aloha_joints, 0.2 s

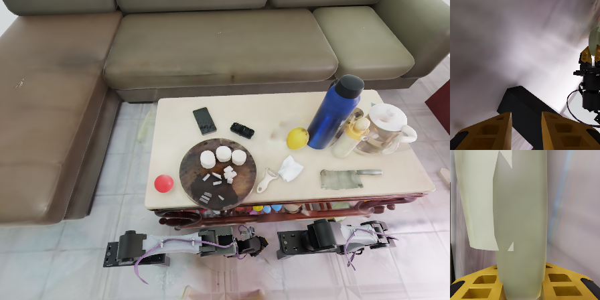R joints -88 208 103 32 -58 5, 150 -603 43, 86 -13 -50, -52 -19 -83, 16. L joints -86 206 122 47 -3 -114, 47 -218 71, 12 -78 -61, 43 -51 74, 19. Camera -107 -3 1290, 53 -3 -85, -6 -100 0
[-1.502, 3.596, 2.122, 0.820, -0.059, -1.983, 0.20, -1.537, 3.626, 1.806, 0.565, -1.019, 0.094, 0.17]

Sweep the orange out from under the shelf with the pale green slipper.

[-1.502, 3.596, 2.122, 0.820, -0.059, -1.983, 0.20, -1.539, 3.627, 1.808, 0.576, -1.000, 0.092, 0.01]
